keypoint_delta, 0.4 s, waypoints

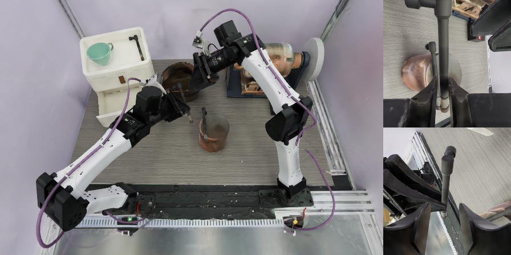R -18 618 514, -85 52 -7, 41 74 54, 38. L -50 664 457, 50 46 74, 73 -68 -7, 11. Camera 909, -3 87 49, 100 4 0

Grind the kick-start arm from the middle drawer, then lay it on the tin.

R500500500498497498502504502 L501499502492506501508490499
